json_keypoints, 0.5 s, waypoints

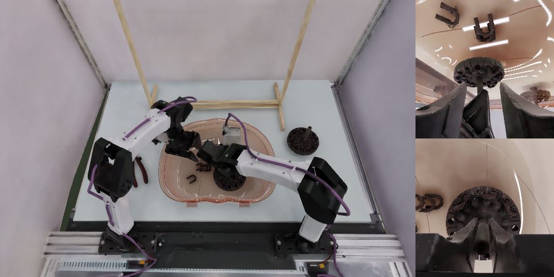R 259 -54 107, 63 -14 -77, -14 -99 6, 15. L 293 70 128, -8 -22 -97, 96 -30 -1, 43. Camera -160 -7 976, 52 3 -85, 1 -100 -4
{"right": {"points": [184.1, -37.6, 199.5, 261.6, -36.7, 106.3, 256.7, -71.3, 108.4]}, "left": {"points": [302.5, 96.1, 244.2, 323.7, 60.2, 127.3, 263.2, 79.0, 127.7]}}

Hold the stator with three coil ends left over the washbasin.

{"right": {"points": [196.1, -69.5, 235.6, 272.1, -44.7, 145.4, 276.6, -64.1, 146.2]}, "left": {"points": [302.9, 95.5, 243.9, 323.7, 59.9, 126.8, 263.1, 78.5, 127.6]}}
